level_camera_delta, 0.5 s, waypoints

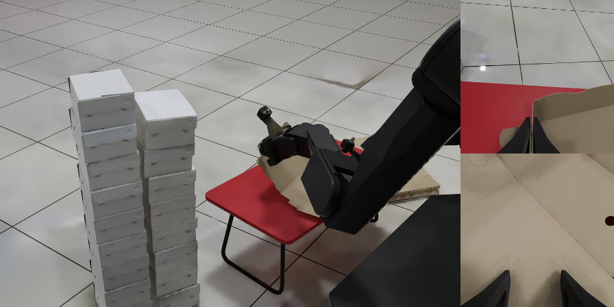R 292 856 1334, -69 69 -20, -29 -1 96, 41. L 78 749 1343, -48 56 67, 73 -17 66, 2. Camera 871, -1 49 87, 100 1 0

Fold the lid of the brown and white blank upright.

R501504495498500498499 L548453460524506536498
